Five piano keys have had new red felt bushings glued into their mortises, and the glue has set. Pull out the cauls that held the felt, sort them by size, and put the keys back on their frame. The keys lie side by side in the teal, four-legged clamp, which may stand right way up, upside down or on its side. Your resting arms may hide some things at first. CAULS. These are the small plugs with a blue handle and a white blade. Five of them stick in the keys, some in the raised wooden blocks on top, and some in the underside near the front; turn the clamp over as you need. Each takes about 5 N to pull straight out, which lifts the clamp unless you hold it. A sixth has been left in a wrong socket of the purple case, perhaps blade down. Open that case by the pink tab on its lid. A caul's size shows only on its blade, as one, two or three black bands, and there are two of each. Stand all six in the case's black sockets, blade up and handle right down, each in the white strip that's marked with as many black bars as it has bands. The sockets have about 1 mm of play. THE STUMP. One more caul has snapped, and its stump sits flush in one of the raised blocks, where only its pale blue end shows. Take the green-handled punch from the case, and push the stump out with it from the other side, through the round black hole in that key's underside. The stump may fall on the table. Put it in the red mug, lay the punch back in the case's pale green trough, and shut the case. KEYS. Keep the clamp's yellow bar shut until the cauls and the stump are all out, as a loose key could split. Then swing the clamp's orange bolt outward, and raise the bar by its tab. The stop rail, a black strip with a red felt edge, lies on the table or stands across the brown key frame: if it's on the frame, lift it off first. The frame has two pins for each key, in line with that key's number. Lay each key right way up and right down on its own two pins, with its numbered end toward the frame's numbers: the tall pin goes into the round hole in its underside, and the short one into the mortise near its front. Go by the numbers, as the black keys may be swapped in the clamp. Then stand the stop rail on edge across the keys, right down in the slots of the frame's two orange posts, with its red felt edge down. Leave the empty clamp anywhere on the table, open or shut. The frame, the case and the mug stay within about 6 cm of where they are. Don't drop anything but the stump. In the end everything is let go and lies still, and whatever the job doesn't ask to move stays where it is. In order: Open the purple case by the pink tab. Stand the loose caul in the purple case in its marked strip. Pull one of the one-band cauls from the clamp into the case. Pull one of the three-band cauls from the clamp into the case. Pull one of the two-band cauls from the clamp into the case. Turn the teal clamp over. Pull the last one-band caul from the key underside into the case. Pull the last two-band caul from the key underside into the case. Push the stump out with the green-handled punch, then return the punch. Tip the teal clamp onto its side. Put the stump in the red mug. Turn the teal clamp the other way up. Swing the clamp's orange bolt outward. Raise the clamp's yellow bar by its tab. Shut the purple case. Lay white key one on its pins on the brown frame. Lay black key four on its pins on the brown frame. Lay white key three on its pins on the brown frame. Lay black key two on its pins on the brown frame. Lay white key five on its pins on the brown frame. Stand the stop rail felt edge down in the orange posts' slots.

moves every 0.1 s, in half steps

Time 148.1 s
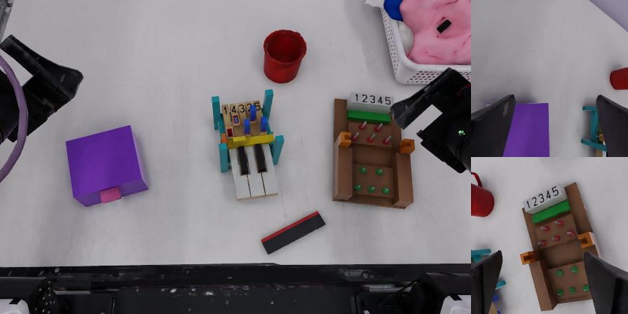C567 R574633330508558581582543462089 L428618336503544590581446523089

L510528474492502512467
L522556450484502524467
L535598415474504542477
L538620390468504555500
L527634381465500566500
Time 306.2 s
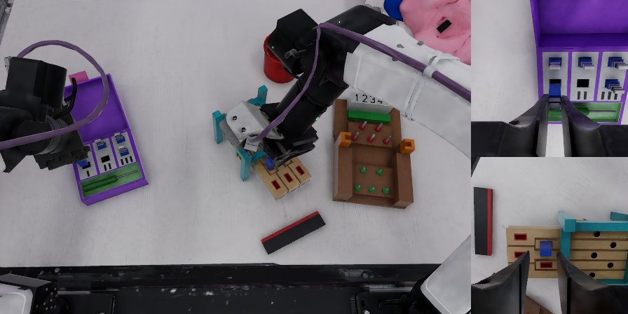C567 R512643315452582468446502584029 L425653322482589543593501538013

R499544502498502493500 L503516505496504501490
R496546505500502494500 L502518507496502501490
R498542506 L502518507
R499534504 L503516509497502501490
R498524506 L503516509498502499490
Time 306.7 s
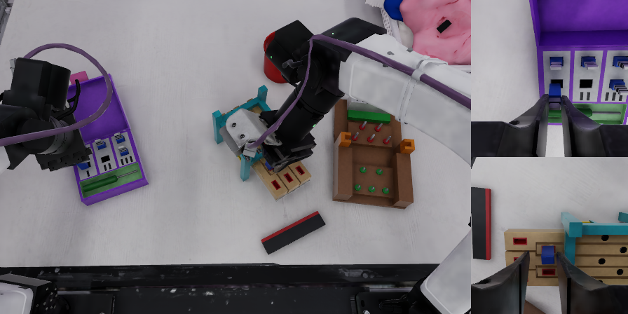C567 R512647314453582467447503585029 L425655322481590540593503537013

R498518506 L503522509
R499518504 L503528511
R501516503 L503532509
R503514503 L503538509
R504508501 L503536505
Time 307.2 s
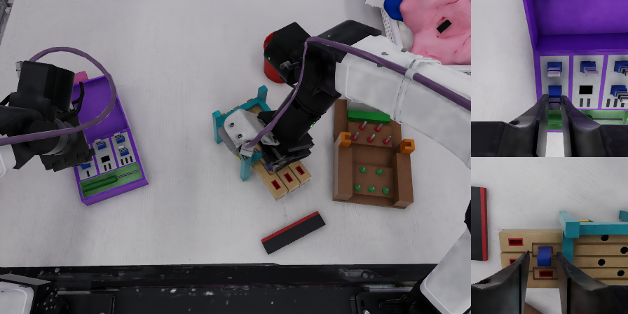C567 R512649315454582468448504585029 L426659323481590540593503536013

L503526503
L503518503
L503514503
L503510503
L503508503
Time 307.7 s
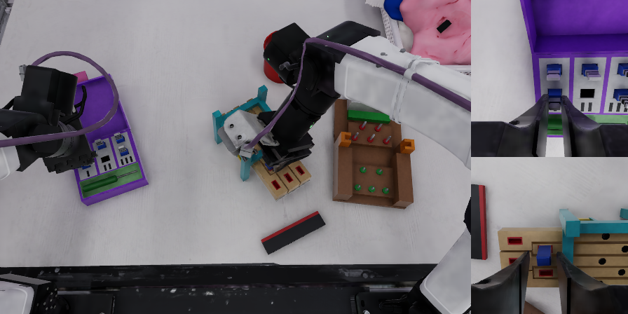C567 R512650315454583468448504585029 L426660323481590540593503536013

L503506503
L501506503
L501502503
hold
hold
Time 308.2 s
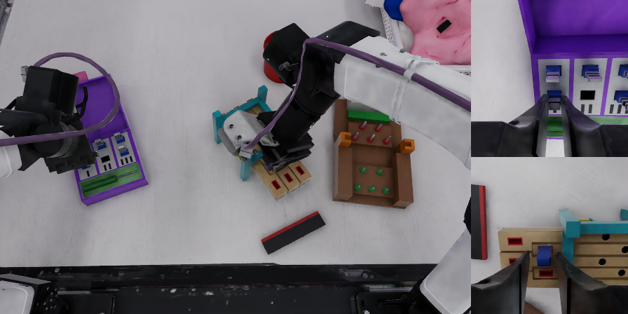C567 R512650315455583468448504585029 L426661323482590539593503536013

hold
L501500503502500501516
L501500503502500501516
L502500501502500501514
hold
hold
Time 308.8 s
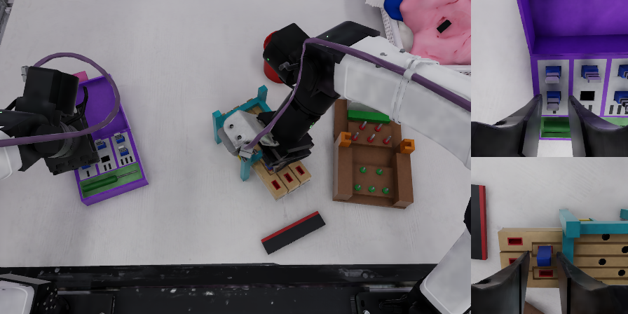C567 R512650315455583468448504585029 L426662323482590540593503536028

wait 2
L499476502
L499454502
L515420505503508499516
L529386515507516498516
L578372531514546494512
L620378531517572493500
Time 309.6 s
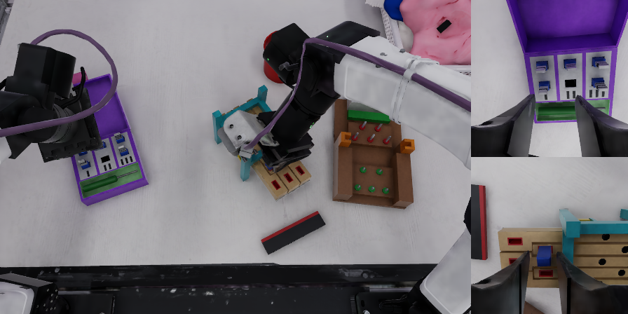C567 R512650315455583468448504585029 L431649326487589545596501526043

L657414528517596493500
L675442531519610491500
L680460540522616490500
L691464553524620489500
L699456562530620484500
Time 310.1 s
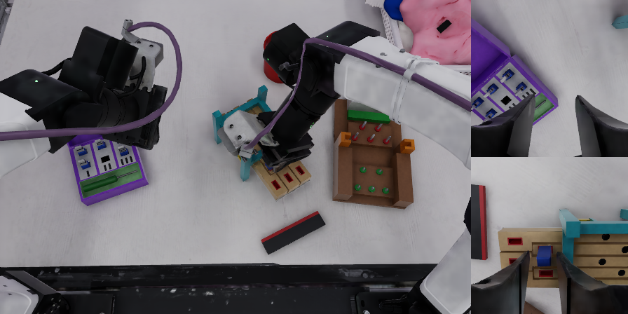C567 R512650315455583468448504585029 L462644330522586547593497462043

L704448566535622482500
L678446555534606479500
L649448546529590482500
L598454528522562484500
L561458519517538486500
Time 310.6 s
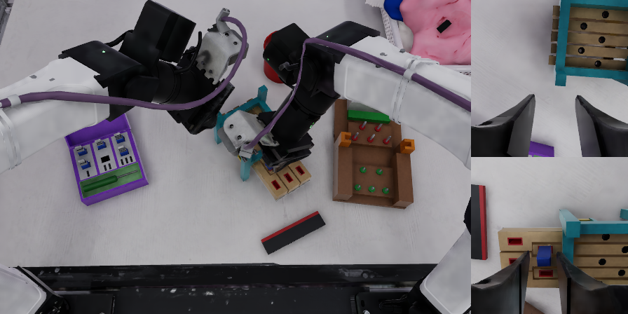C567 R512650315455583468448504585029 L487641337549579537562498422043

L537462509512522489500
L529466509509514490500
L526466510509510490500
L526466510509510490500
L522470509509508492500
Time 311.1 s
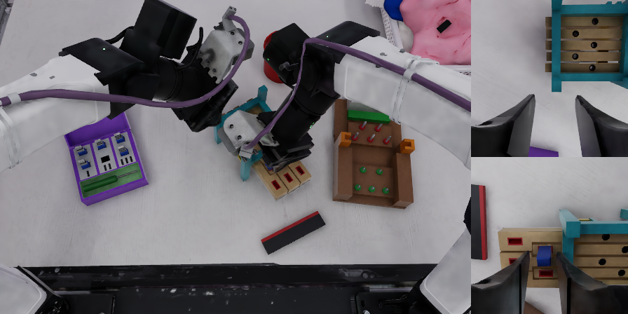C567 R512650315455583468448504585029 L490639338554576535555499417043

L517478507506506494500
L510488503
hold
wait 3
L497520501499496502500
L499536504500494500500
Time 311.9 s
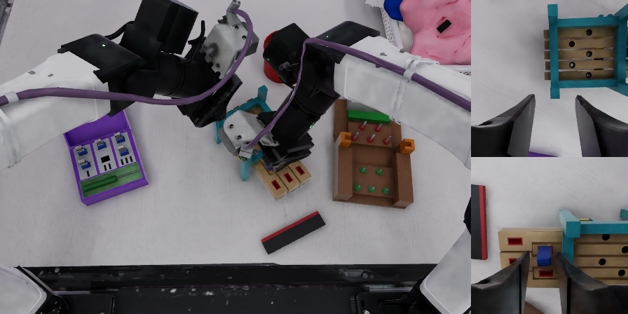C567 R512650315455583468448504585029 L492636339557574536553500415043

L499538504499494502500
L496554499497494503500
L492564493492494504500
L490568491492494506500
L488560490492494506500
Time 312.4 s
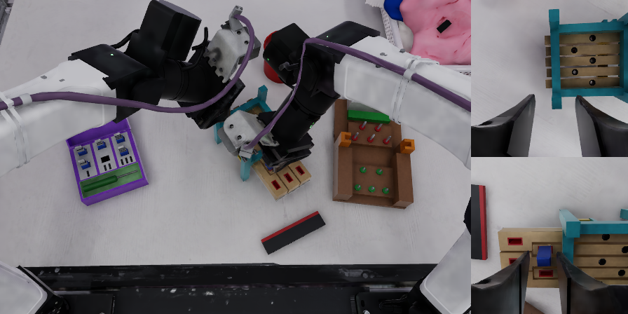C567 R512650315455583468448504585029 L493640340558572537553501415043

L490552493492494504500
L490550491494494505500
L488552490494494505500
L489556488492494506500
L487554488492494506500
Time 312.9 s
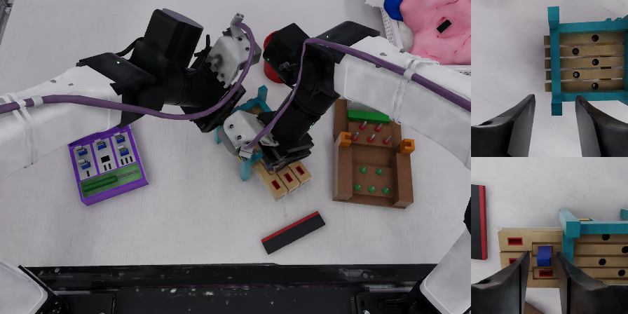C567 R512650315455583468448504585029 L494643341559572538553501415043

L487548490492494506500
L485542487492494506500
L485536487492494506500
L485536487492494506500
L485538487492494506500
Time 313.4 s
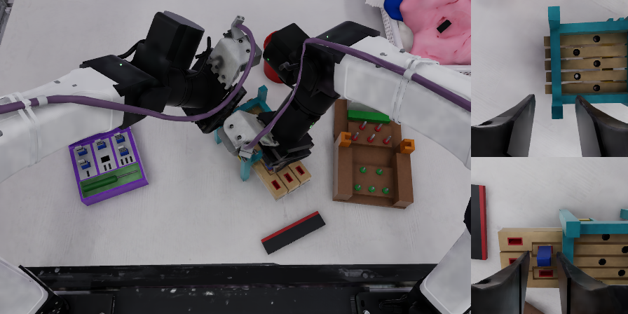C567 R512650315455583468448504585029 L494645341559571538553501415043

L483538486492494506500
L485534487492494506500
L490520493494494505500
L496506499
hold
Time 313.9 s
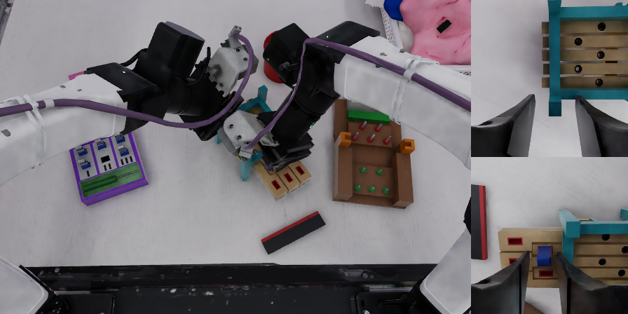C567 R512650315455583468448504585029 L492649339556574537555500417043

hold
hold
hold
R500498500500500500471 L500500500500502500460
R500498500500500500471 L500500500500502500460
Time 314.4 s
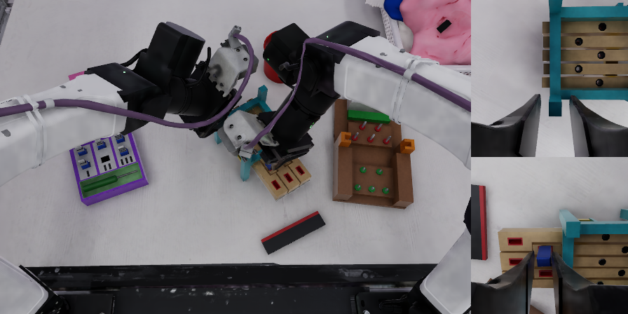C567 R512650315454583468448504585018 L492649339556574537556500417031

R500498500500500500482 L500500500500502500469
R501498498500500500488 L500500500500500500489
R500498500500500500488 L498500499500500500489
R500498500500500500488 L498500499500500500489
R501488498
R500476500
R500476500
R500466500
R499464502
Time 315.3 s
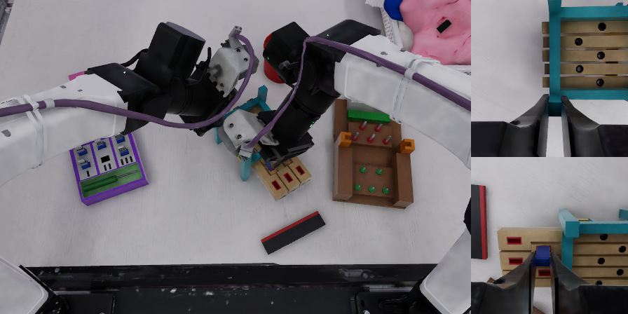C567 R512649315455583468448504585013 L492649339556574537555500417012

R499458502
R497460501
R497458503
R497460503
R497460503
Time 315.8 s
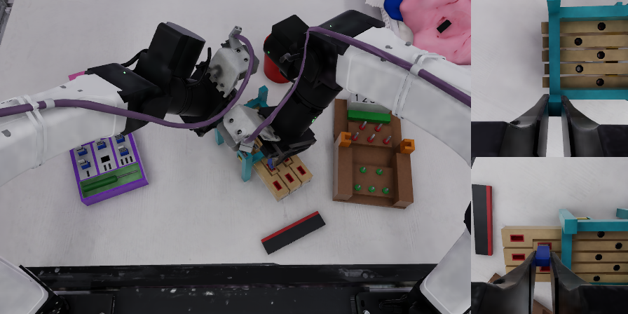C567 R512646315455583467448506585013 L493649339556574536555499417012

R497462503
R497468503
R497474503
R494476505
R494478506505500504490
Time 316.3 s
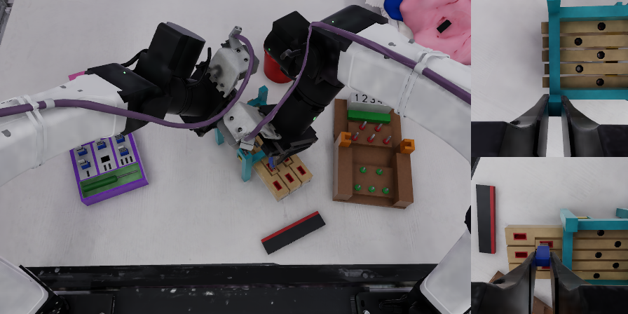C567 R513644315456583466448506585013 L493649339556574536555499417012

R494478506505500504490
R496480507
R497486503
R500494500
hold
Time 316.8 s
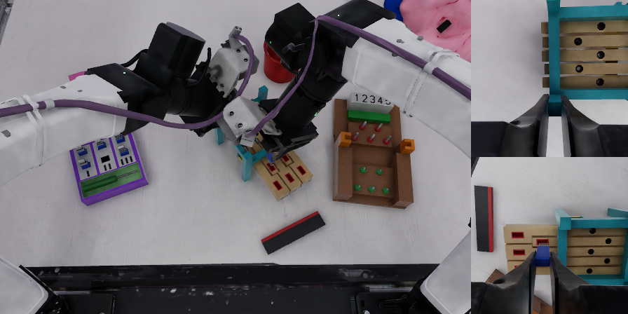C567 R512641316454583469447503585013 L493649339556574536555499417012

hold
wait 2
L500500500500500500533
L500500500500500500533
L500498500500500500529
L506492502
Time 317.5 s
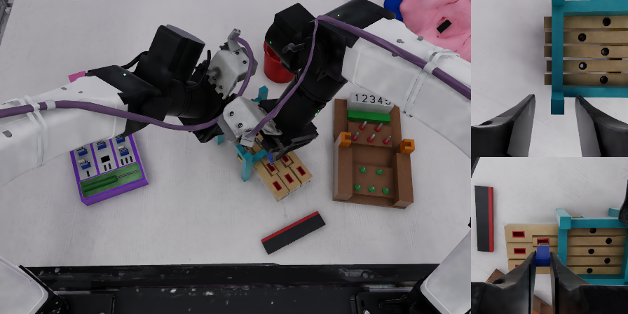C567 R512641315454583468447503585013 L491650339554575537556500417043

L508490500
L508490500
L508492500
R500478500 L499442502
R500454500 L493392502
R510424501497502501490 L464390501505502489500
R520406502495504503490 L438402504515502478500
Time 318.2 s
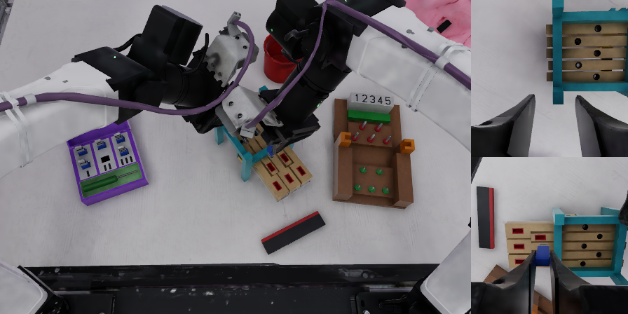C567 R511634317453583470448501585013 L490640339556574538556500417043

R505412506469518518490 L403430495514496456494
R484422516448534532490 L393452488506494439494
R463442526427546544490 L431440487498490420500
R443464528413552550490 L474412490494488404500
R428466528407554557490 L507388490489486394500
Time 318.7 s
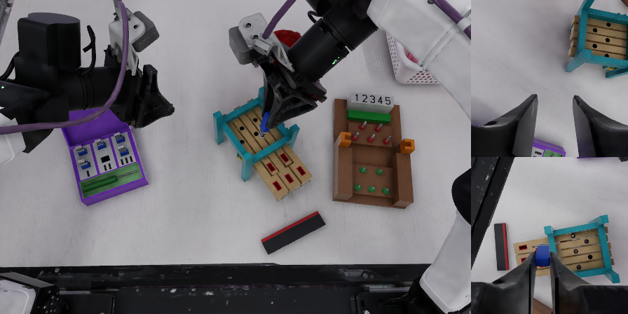C567 R507620321430561462466518592013 L470631338572550548564479426038

R420452534409556562490 L515380486485486388500
R417444545415558566490 L509376486483484388500
R419446552414558567490 L500374487481482387500
R420426561422558570490 L496368486483482386500
R416400574426564577490 L492360487485480386500
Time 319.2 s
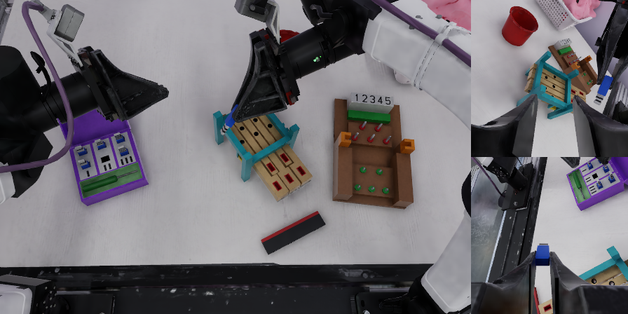C567 R496619324409526468486552584013 L469618337582512557550437441038

R410390579417572585490 L487366488490482398500
R405386577401582595490 L484378491492482412500
R406380567395584601490 L484410497496486438500
R407368563391588606490 L487442500498490460500
R418368548400582605490 L491468503499494477500
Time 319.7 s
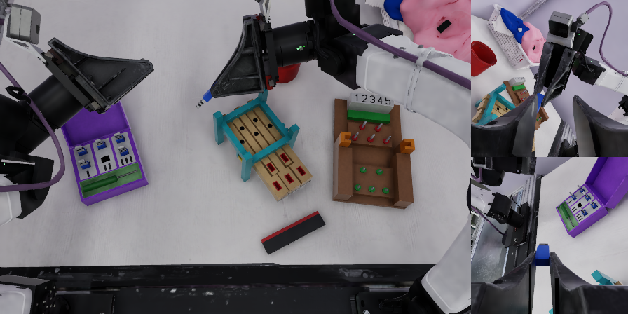C567 R487617335402512486497566575013 L467601335574479564521417449038

R433370534412572602490 L493486502498496485500
R450376524421562599490 L495496503497496491500
R469384518433552592490 L495502503496496492500
R486392512448540584490 L496504505497496495500
R500404508463532570490 L499504504
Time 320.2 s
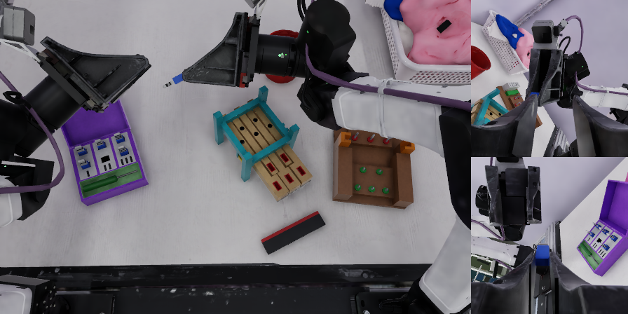C567 R478610337401489508495584554013 L466599335572476565518415450038

R507422511479524554490 L501504504
R512444516492518537490 L502502501
R510468522499516525490
R508488521501516517490
R505500523500516513490 L503500497
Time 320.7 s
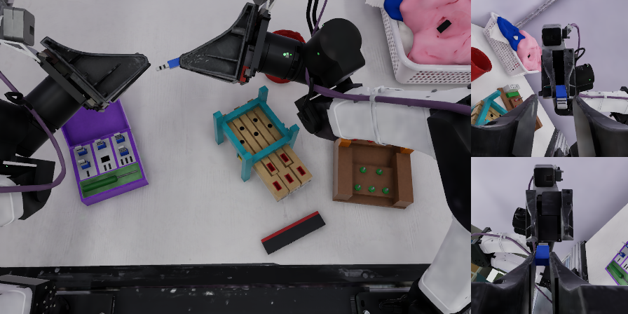C567 R479601336404474512483586549013 L466600336571475566518415450038

R505504525501516509490
R504508522500514506490
R503502516501510504490
R503496509503508505490
R503494505503504503490
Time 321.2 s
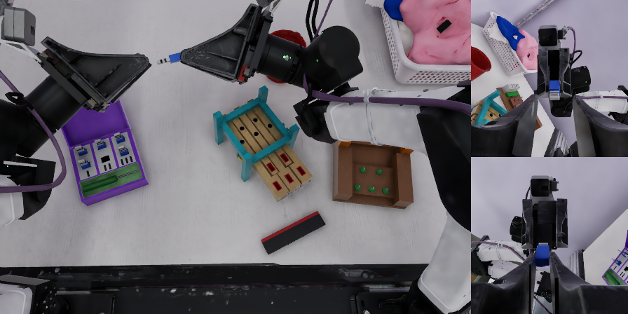C567 R479601339406470519483585550013 L466599335571475566517415450038

hold
hold
hold
hold
hold
hold
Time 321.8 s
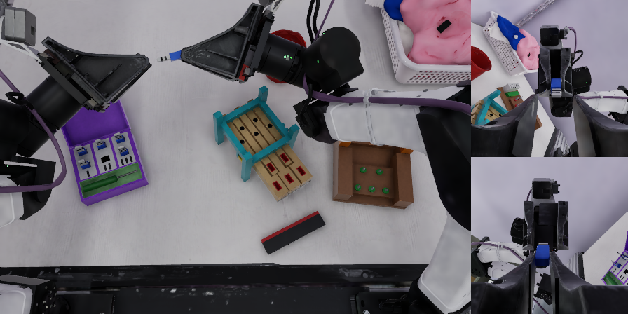C567 R480601339407469519483585550013 L466600335571476566518415450038

hold
hold
hold
hold
L513504500
L523504499499502502500
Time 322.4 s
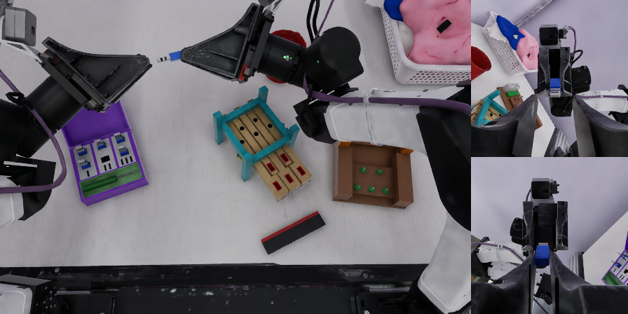C567 R480601339407470519483585550013 L468600335572476565517416449038

L525506500
L511506505
L498502512500494500500
L502500515500494500500
L509500518500494500500
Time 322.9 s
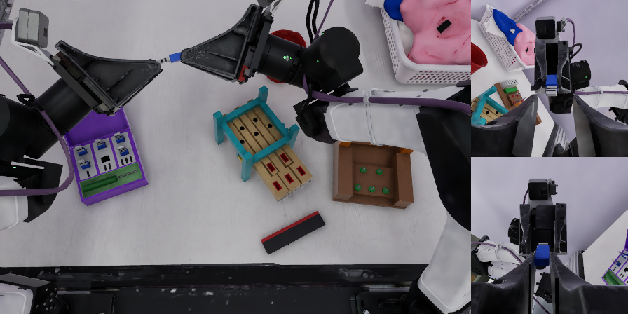C567 R479601339406470519483585550013 L471600334573477564517416449038

L514500517
L511500518
L510498522499494497500
L511498526499494497500
L513496525499494497500
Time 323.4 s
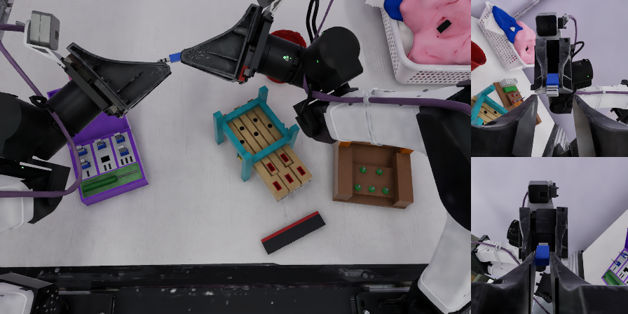C567 R479602339406470519483585550013 L474602334574478564518415450038

L509490524501494498500
L504484522503494499500
L499482523504494499500
L497480522505494497500
L498480520505496497500
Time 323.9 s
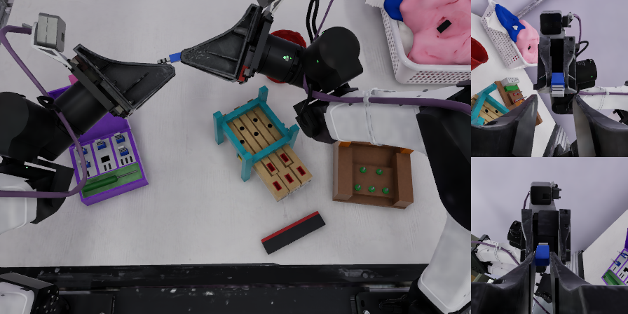C567 R479602339406470519483585550013 L475603334573479565519415451038

L498478520505496497500
L499480516505496497500
L499486510
L498496506
hold
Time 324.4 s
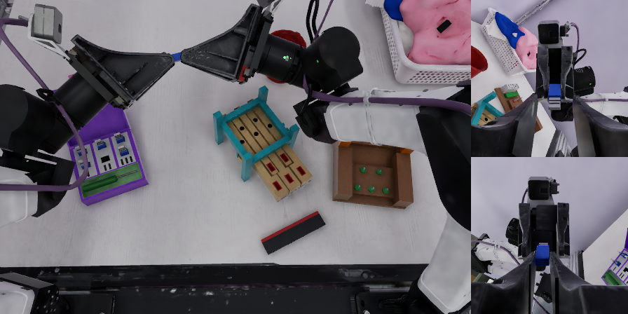C567 R479602339406470519483585550013 L475601337572477566519415450038

hold
L501496498
L499494497
L499494497
L501496498
L501496498
